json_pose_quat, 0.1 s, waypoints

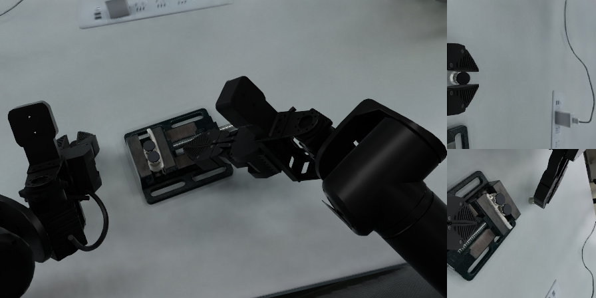R 541 -16 45, 42 61 -67, 83 -56 0, 0. L 599 170 44, 72 4 -69, 6 -100 0, 18. Camera 155 24 780, 46 -10 -88, -22 -98 0
{"right": {"position": [0.541, -0.016, 0.045], "rotation": [0.188, -0.808, -0.429, -0.359], "gripper": 0.000}, "left": {"position": [0.599, 0.170, 0.044], "rotation": [0.012, -0.919, -0.028, -0.393], "gripper": 0.018}}

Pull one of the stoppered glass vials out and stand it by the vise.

{"right": {"rotation": [0.186, -0.810, -0.426, -0.358]}, "left": {"position": [0.598, 0.170, 0.042], "rotation": [0.010, -0.919, -0.025, -0.393], "gripper": 0.000}}
